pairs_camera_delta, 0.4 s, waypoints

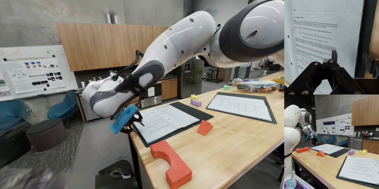R -14 190 546, 64 63 44, -65 75 -14, 45. Camera 369, -10 -95 -30

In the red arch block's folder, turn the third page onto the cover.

position x=+0 y=-2 z=+1 rotation rx=+2.1 ry=+0.3 rz=+0.1 grip=-1
